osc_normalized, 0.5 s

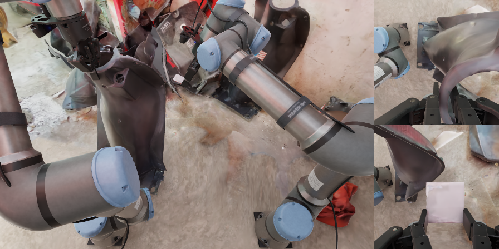R 454 35 422, -16 42 -89, 92 -25 -29, 49. L 345 310 543, -16 -11 -98, 99 -7 -16, 17. Camera -134 40 980, 57 -2 -82, 1 -100 3

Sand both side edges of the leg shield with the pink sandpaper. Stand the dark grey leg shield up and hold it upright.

[0.089, -0.015, -0.039, -0.004, 0.014, -0.003, 0.13, 0.110, -0.013, -0.026, 0.003, -0.003, 0.001, 0.99]
